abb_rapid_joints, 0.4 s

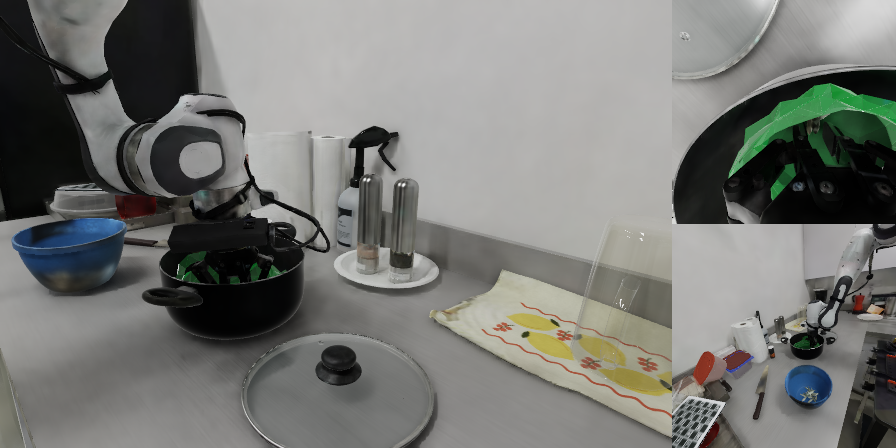R joints -12 39 6 -122 -26 164 -32, 571 -41 28, 7 -6 -100, -74 66 -9, 26. Camera 239 -596 368, 68 68 -29, 71 -70 2
MoveAbsJ [-12.0,38.7,5.5,-121.6,-25.6,164.0,-31.5], vmax, fine, tool0;
g_MoveTo 25.7;

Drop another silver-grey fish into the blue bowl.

MoveAbsJ [-11.2,39.5,4.8,-121.2,-26.1,164.6,-29.6], vmax, fine, tool0;
g_MoveTo 25.4;
